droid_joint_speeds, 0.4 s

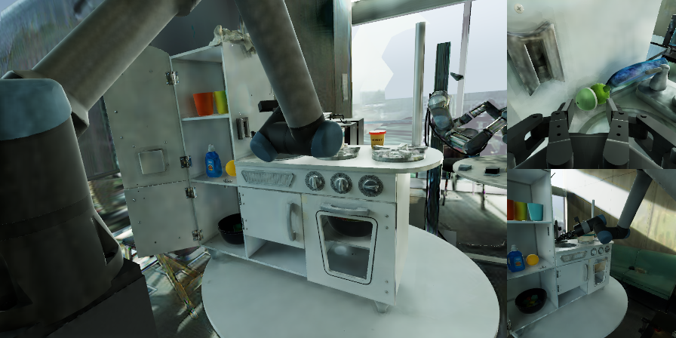R joints -195 -41 106 -189 -30 -49, 708 167 503, 50 76 -41, 82 -57 -4, 40. Camera -86 -367 639, 78 58 -23, 57 -81 -10

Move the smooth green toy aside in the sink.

[0.04, 0.21, 0.05, -0.91, -0.14, 0.76, 0.52]
